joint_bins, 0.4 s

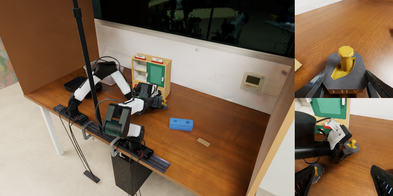R joints 14 44 20 -6 -1 -1, 280 -176 163, 84 23 -50, 26 -96 1, 92. L joints -41 135 71 39 9 5, 419 -158 30, 56 -71 -43, -78 -62 2, 60. Camera -598 -742 901, 67 47 -57, 57 -82 -1

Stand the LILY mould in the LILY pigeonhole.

128 128 128 128 128 128 255 126 93 94 145 103 118 53
